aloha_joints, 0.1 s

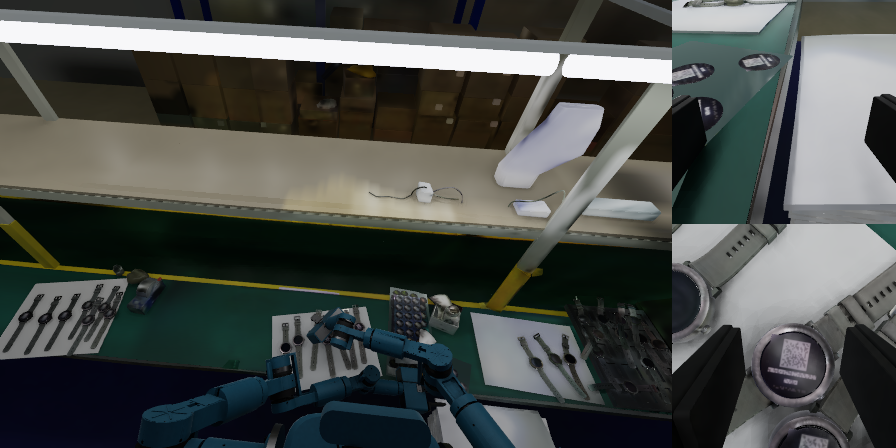R joints 162 -114 -11 46 68 -49 -157, 524 162 53, 28 40 -87, 82 -57 0, 41. L joints -124 -115 -19 37 65 20 96, 344 -318 15, 10 -96 -27, -100 -10 0, 72. Camera -73 59 1272, 70 5 -71, 9 -100 3
[-2.156, -2.016, -0.337, 0.651, 1.137, 0.350, 1.677, 1.00, 2.824, -1.995, -0.188, 0.808, 1.191, -0.857, -2.733, 0.57]

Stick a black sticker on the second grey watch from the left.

[-2.156, -2.016, -0.337, 0.651, 1.137, 0.350, 1.677, 1.00, 2.810, -1.994, -0.150, 0.810, 1.154, -0.875, -2.738, 0.57]
